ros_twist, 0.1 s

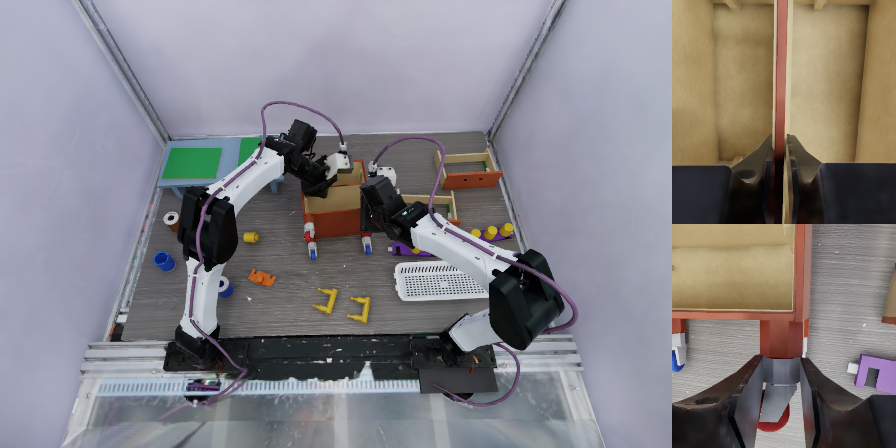R 315 -108 135, 68 17 -72, 11 -99 -13, 24. L 421 10 112, 11 -61 -78, -99 -12 -5, 8. Camera -164 -24 929, 51 0 -86, -1 -100 -1

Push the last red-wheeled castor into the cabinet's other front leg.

right_twist: {linear: {x: -0.029, y: -0.004, z: 0.001}, angular: {x: -0.09, y: 0.07, z: 0.04}}
right_gripper: {position: 0.000}
left_twist: {linear: {x: 0.000, y: 0.000, z: -0.004}, angular: {x: 0.00, y: 0.00, z: 0.00}}
left_gripper: {position: 0.000}
